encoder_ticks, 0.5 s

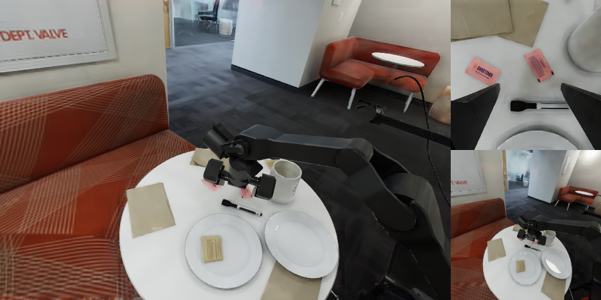R joints -1 142 119 -54 23 61, 526 -79 53, 20 -39 -90, -90 -43 -2, 86. Camera 295 318 522, 48 -64 -60, -74 -66 11
2032,3659,3396,1438,2306,2742,86

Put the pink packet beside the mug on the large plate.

1977,3713,3468,1396,2303,2774,86
